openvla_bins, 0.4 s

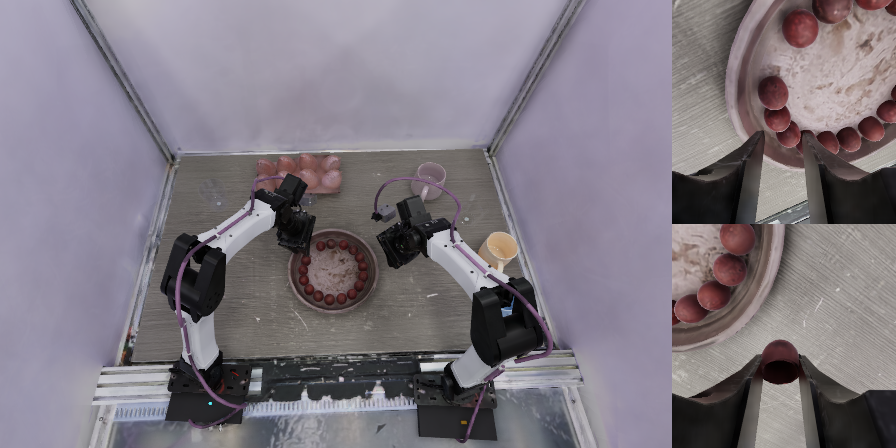R 162 97 999, -31 20 93, 79 -49 37, 29. L -98 73 1022, 30 36 88, 92 14 -37, 33. Camera 1002, 0 -50 -86

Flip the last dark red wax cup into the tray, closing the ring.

107 127 99 162 83 135 66 132 124 103 109 171 102 93
